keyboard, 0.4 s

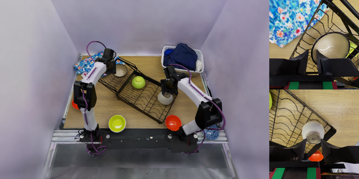R 245 841 451, 0 94 33, 100 -3 6, 57. L -170 823 625, 3 84 54, 100 -5 2, 30. Camera 949, 1 87 49, 100 -1 0

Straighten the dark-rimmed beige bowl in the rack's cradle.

R> f2 x41 L> f1
